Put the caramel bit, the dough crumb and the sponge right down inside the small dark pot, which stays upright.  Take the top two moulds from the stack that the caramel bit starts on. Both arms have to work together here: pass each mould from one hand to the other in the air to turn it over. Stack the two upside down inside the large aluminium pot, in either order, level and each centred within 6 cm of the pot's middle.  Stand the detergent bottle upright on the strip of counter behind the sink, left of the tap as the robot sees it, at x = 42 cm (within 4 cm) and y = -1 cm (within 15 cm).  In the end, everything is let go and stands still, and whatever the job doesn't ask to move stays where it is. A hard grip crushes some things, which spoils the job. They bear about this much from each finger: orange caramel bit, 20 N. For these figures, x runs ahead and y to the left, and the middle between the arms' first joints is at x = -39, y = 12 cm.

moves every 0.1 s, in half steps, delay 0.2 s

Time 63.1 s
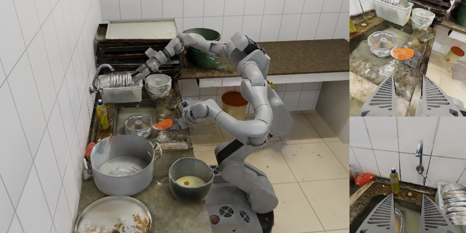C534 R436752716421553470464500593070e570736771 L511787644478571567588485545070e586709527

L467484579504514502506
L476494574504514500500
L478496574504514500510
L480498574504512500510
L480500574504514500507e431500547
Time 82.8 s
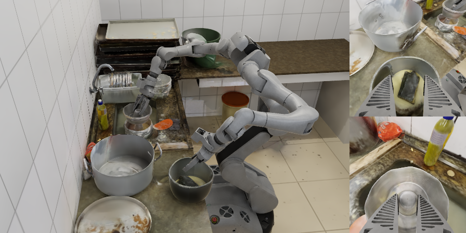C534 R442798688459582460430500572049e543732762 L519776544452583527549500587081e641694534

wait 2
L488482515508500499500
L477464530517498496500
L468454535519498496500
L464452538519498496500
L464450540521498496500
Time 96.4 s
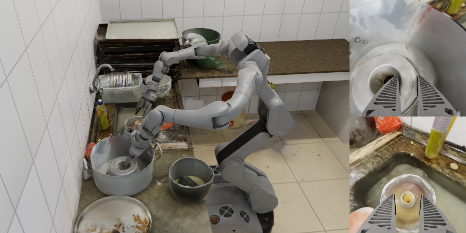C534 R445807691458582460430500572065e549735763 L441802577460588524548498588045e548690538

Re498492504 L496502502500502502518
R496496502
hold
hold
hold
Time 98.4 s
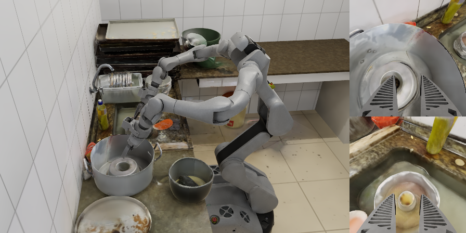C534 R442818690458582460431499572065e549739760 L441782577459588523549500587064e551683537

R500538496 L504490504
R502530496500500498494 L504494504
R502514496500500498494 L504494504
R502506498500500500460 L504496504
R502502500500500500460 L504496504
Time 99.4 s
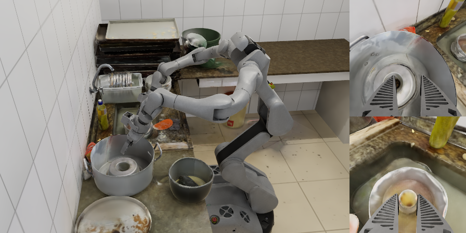C534 R442824688458582460431500572048e549741758 L441779577459588523549500587064e551680537

R496426502 Le498486504
R494444503 Le498484504
R496454504 L488486499
R496454502
R494454501 L502506498
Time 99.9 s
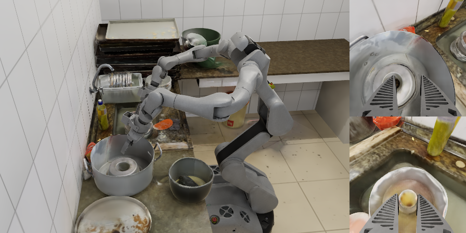C534 R443813688459582460430500572048e547738760 L441778577459588523549500587064e551679537

R494462501 L502504498
R494468501
R496474502
R496478500
R496480500
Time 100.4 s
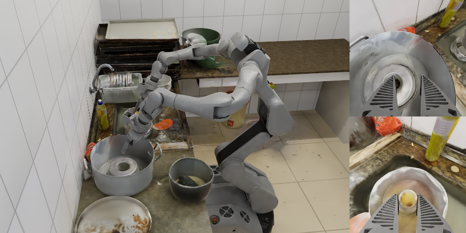C534 R443805689459582460430500572048e546735761 L441778577459588523549500587064e551678537

R494480499 Le498488504
R496480502 Le498486504
R496480502 L492488499
R496484502
R496488500e495484508 L504506498
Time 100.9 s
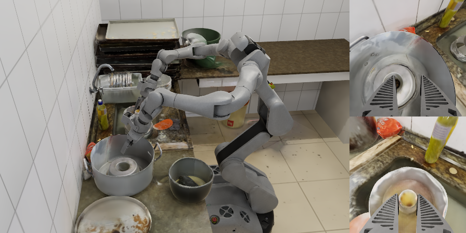C534 R443802689459582460430500572048e545734761 L441778577459588523549500587064e551677537

R496490500e495486508 L504506500
R492488501
R492490499
R494492497
R494494497
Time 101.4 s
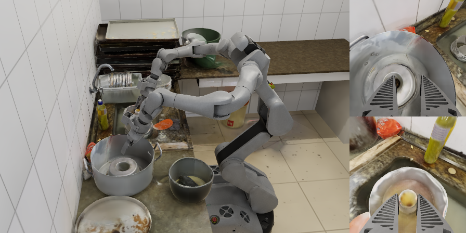C534 R443801689459582461431500572048e545732762 L441778577459588523549500587064e551677537

R496496498
hold
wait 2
R500492498496500500490
R500486496494500497490
R501456488481506494490 L502468516514498497500
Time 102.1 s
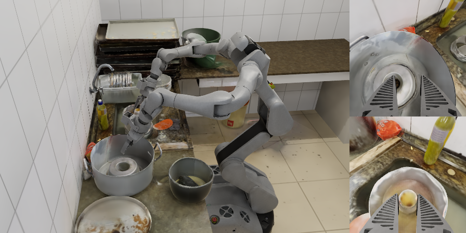C534 R442800688458581460430500572048e545732763 L441778577459588523549500587064e551676537

R504428480467510492490 L505436533527496495500
R506434481463510490490 L504420535535494494500
R510454479463510488490 L510424537537494492500
R509456475463510490490 L510432537537492492500
R509456473463510490490 L508438537539492492500
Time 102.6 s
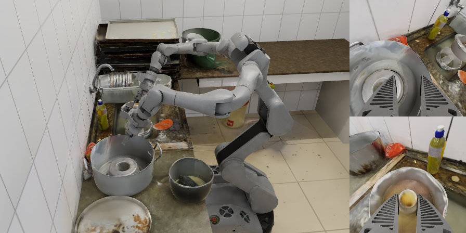C534 R442784682460570442436524573048e547730765 L442764586462582543546477586064e552674537

R509462473463510488490 L510448537539494492507
R509466473463512488490 L510458537539494492507
R509468471463512490490e529534495 L510466539539494492500
R509472471463510490490e529540491 L508472539539494492500
R516482463461508486490 L508476539539494492500
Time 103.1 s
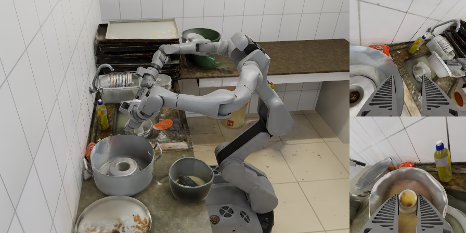C534 R443771675458552426444549567048e553732767 L444751597464567565540448575069e553675536

R514474465461510488490 L508478539539492492500
R510466467461510490490 L508480539539492492500
R512470465463510488490 L510482539537494492500
R510468463461510488490 L512480541539496492500
R510468465461510490490 L509478543539494494500
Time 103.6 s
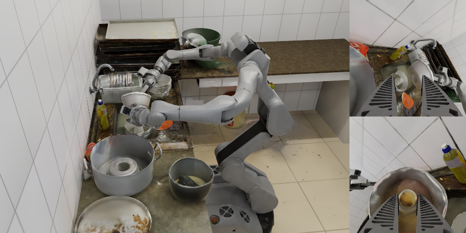C534 R444761666454529416455574550048e560741765 L446742609463542583533423554069e554681535

R512466465461508490490 L509482543539494492500
R510462463461508490490 L512484541537494492500
R508464467463508490490e534550459 L510486537535496492500
R507472473469508491490e532546461 L511490531529496493500
R508478477475506493490 L507492527525496495500e504534498
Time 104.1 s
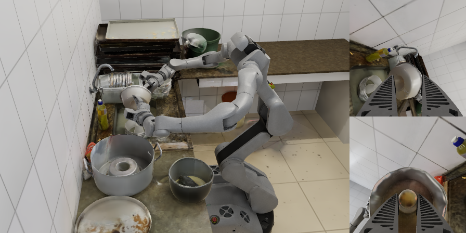C534 R446750657448502415465591523048e567751759 L448734621460511591525406522069e555690533

R505488488486504497490 L506498515514498497500e504526498
R505488490488504497490 L507506511510500497500
R503486490486504497490 L504496515512500497500
R503488488486502497490 L504494515512498497500
R505492490488502497490 L505496513510498497500
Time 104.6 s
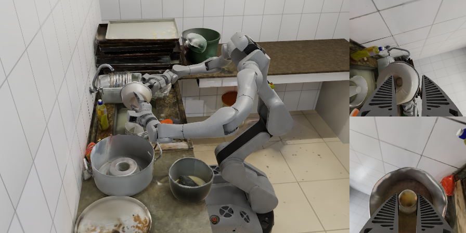C534 R446745653444491418469594511048e572757753 L448731626459498591523403508069e556695533

R507496489490500495490 L505498509508500497500
R507496489490500495490 L503500508508500499500
R505498488490502497490 L503498508508498499500
R507498489490502497490 L503498508508498497500
R507500491494500497490 L504502504
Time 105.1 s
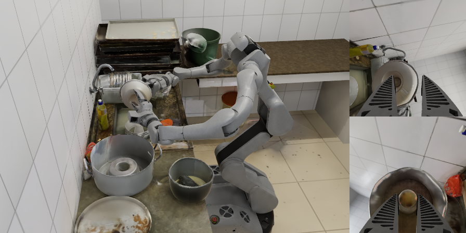C534 R446742652442485420471596504048e573760750 L449729629458491590522402501069e555697533

R507502495 L502506502
R505504494
R504506496
R504506496
R504506496
R504504496
hold
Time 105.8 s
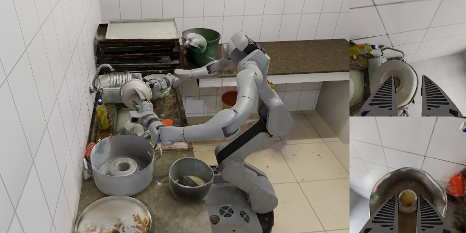C534 R446742651442484420472596502048e575761749 L449730630457490590521402499069e556698533

hold
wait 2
L501498510
L502498520
L502498534
L502498540
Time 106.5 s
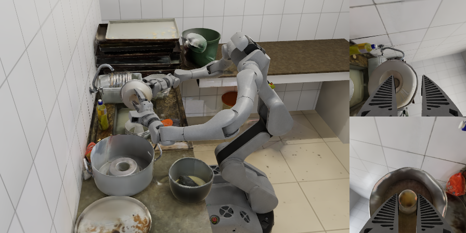C534 R447742651442484420472596501048e575761749 L449729632457490590520402499069e556698533

L504498539
L503498530
L501500524
L500500518
L501500514
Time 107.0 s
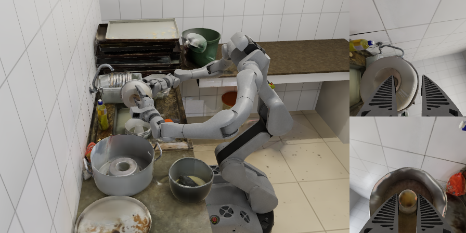C534 R447742651442484420472596501048e575761749 L450729640457490590520402499069e555699534

L501498512
L501500512
L501500512
L501500512
L499498508
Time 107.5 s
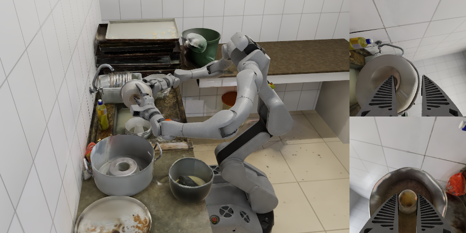C534 R447742651442484420472596501048e575761749 L450729643457490590520402499069e554699534

L500500504500500500460
L500500502500500500460
L500498500500500500469
L500498500500500500473
L500498500500500500473
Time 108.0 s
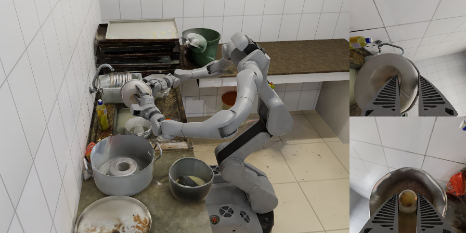C534 R447742651442484420472596501048e575761749 L450729644457490590520402499048e554700534

L500498500500500500473
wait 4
R500502500500500500523
R500502500500500500523
R500500500500500500521 L500500500500500502476
L500500500500500502476
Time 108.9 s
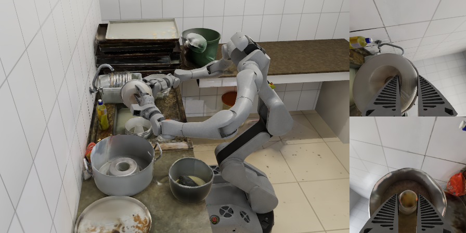C534 R447742651442484420472596501067e575761749 L450729645457490590520402499045e554700534

L498500498500500500476
hold
hold
R501504528 L501496486486502503490
R502510557 L499494468471504505490
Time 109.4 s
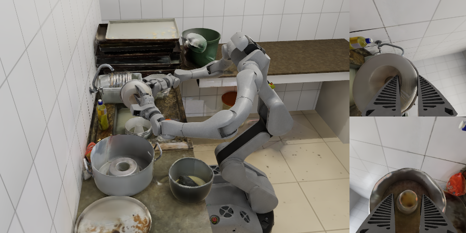C534 R447742651442484420472596501069e576760750 L450729644457490590520402499045e555698534

R511514572 L497486453463506508490
R521516569 L497488449459506508490
R525516567 L495490449459506508490
R525516567 L494492447461504508490
R531514566 L495496455467504507490
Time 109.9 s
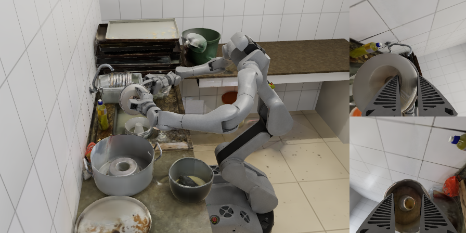C534 R450744666442483420471596501069e580756756 L450729635462517591526407528045e557689533

R535514564 L496500463473504507490
R538516562 L495504467475504505490
R528514543e525490511 L496502477484502502490
R514510518e512500501 L495506467477504504490e496488504
R506502505 L495518453465504506490
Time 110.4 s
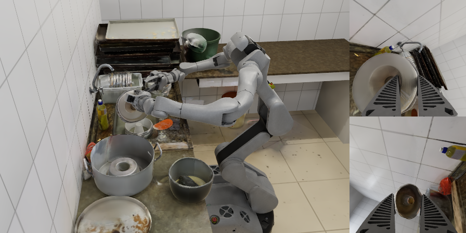C534 R457747681442484420472596501069e587752762 L449730626463535586531418547045e557681533

R500496504 L494528447461504506490
R500496502 L492526445459506506490
R500494502 L490524445459506506490
R500494502 L490522445461506508490
L490524445461506508490
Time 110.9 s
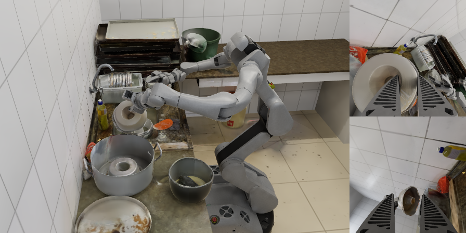C534 R458748682442484420472596501069e588752762 L447736613463558573537437569045e555676535

L492524447461506506490
L494526447461506506490
L494528445461506506490
L494532447463506506490e495466513
L493534449465506504490e497466514
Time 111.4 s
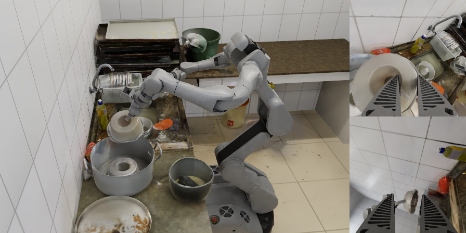C534 R458747682442484420472596501069e588752762 L444744597462579548544470585045e553670538

L483518454471504509490
L484528460475504507490
L490546459479502504490
L492552463483502504490
L495562467490502503490
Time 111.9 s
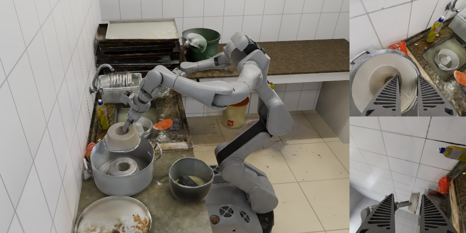C534 R458747682442484420472596501069e588752762 L442754585460587528548494588045e552667540

L497566472494500501490e498510498
L498572478e496512500
L492558485
L494564485
L501576488
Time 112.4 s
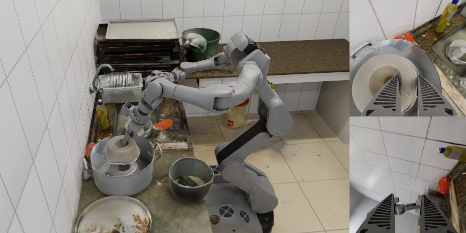C534 R458747682442484420472596501069e588752762 L441769579459588523548499588045e551670539

L501574490
L501570490
L501546492
L501540494
L499540494
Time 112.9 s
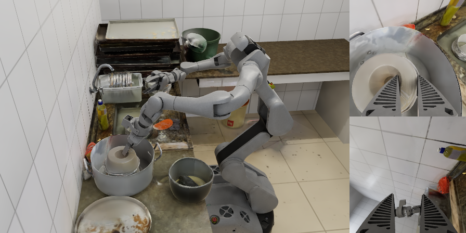C534 R458747682442484420472596501069e588752762 L441785578459588524548499587045e549677538

L500542496
L498532496
L498526496
L498522496e496520500
L500520496e498520500
